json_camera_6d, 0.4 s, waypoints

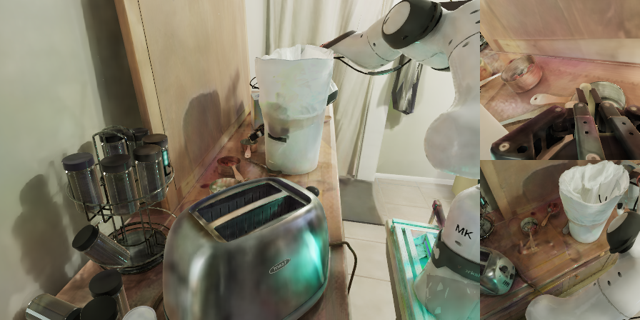R 44 -79 1043, -80 53 -28, -34 -1 94, 8. Camera 426, -2 -90 -43
{"arm": {"position": [0.044, -0.079, 1.043], "rotation": [-0.498, -0.846, -0.190, -0.341, -0.010, 0.940], "gripper": 0.008}}

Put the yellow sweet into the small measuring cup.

{"arm": {"position": [0.036, -0.077, 1.050], "rotation": [-0.486, -0.854, -0.187, -0.337, -0.015, 0.942], "gripper": 0.000}}
